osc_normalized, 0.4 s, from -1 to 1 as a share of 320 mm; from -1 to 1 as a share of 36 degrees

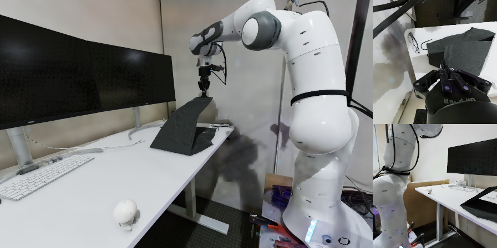R 515 -399 251, 4 -1 -100, 7 100 -1, 8. Camera 133 525 300, 48 -84 -24, -87 -48 -4

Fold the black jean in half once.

[0.001, -0.072, -0.137, 0.006, 0.024, -0.016, 1.00]
